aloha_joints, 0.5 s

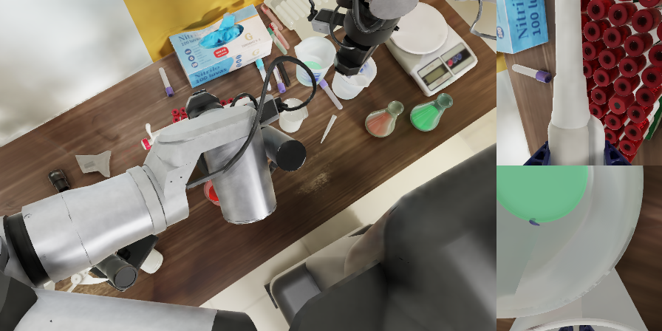R joints -54 -41 51 -94 -59 93 -58, 350 -155 60, 0 0 -100, 42 -91 0, 6. L joints -69 73 -86 -140 26 73 83, 365 190 152, 56 -6 -83, -82 8 -56, 33. Camera 109 235 759, 23 -13 -97, -48 -88 0
[-1.203, 1.276, -1.503, -2.445, 0.453, 1.276, 1.454, 0.32, -0.939, -0.707, 0.893, -1.647, -1.035, 1.619, -1.019, 0.06]

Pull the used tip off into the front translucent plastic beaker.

[-1.203, 1.276, -1.503, -2.445, 0.453, 1.276, 1.454, 0.00, -0.951, -0.715, 0.925, -1.640, -1.050, 1.595, -1.009, 0.00]
